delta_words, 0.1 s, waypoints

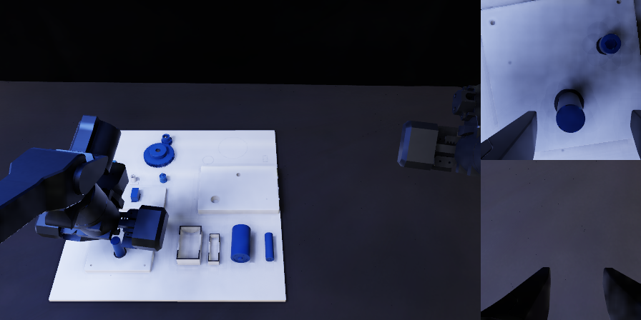R 314 493 441, 13 71 69, 98 0 -18, 27. L -203 631 382, 4 97 26, 99 0 -14, 48. Camera 705, 0 76 65, 100 0 0

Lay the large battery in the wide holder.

R right 0 tipaway 0 open 1 L right 51 up 14 away 4 tipaway 1 ccw 1 open 1
